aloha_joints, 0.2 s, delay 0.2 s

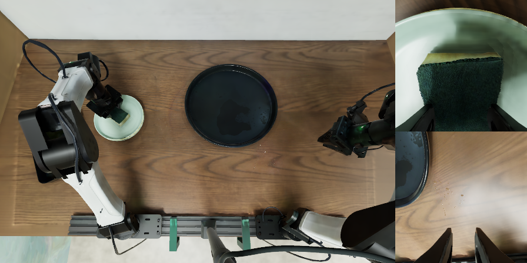R joints -32 87 74 -79 -20 -1, 243 -331 181, 13 30 -94, -50 -80 -33, 19. L joints 14 124 93 -60 1 -39, 393 350 52, -2 -1 -100, 81 -59 -1, 41. Camera 63 36 787, 32 0 -95, 1 -100 0
[0.247, 2.159, 1.619, -1.050, 0.019, -0.689, 0.45, -0.553, 1.520, 1.285, -1.380, -0.346, -0.013, 0.21]

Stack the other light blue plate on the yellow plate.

[0.253, 2.106, 1.861, -1.343, 0.019, -0.745, 0.34, -0.553, 1.520, 1.285, -1.380, -0.346, -0.013, 0.22]
